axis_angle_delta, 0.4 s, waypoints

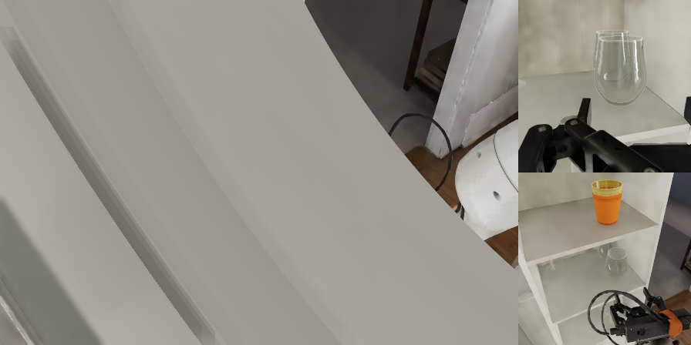R 516 112 65, 88 -47 -4, -47 -88 -1, 86. Camera 76 670 931, 39 -50 -77, -78 -62 0

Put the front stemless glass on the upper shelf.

position: 6.0 -2.8 2.7; rotation: -0.34 0.80 -0.50 1.3; gripper: 8.8
